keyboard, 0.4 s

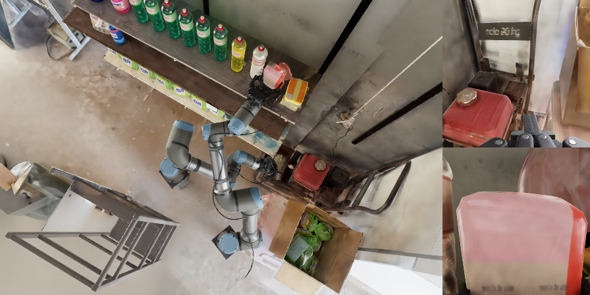R 249 1254 685, 61 -8 79, 79 3 -61, 87. L 359 1798 325, 85 47 -25, -28 -1 -96, 0. Camera 2099, 0 96 26, 100 0 0

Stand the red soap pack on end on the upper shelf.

R> a3 r13 s1 i1
